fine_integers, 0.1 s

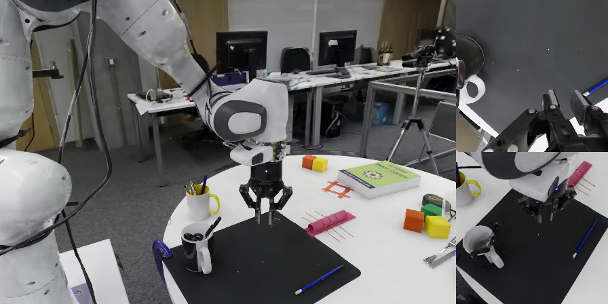R 507 -30 161, -4 -4 -100, 81 -59 -1, 22. Camera 123 -586 615, 42 82 -37, 88 -47 -3
50741,-3001,16080,27861,14187,-788,2194

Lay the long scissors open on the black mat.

46458,-658,17456,26215,16449,51,2147
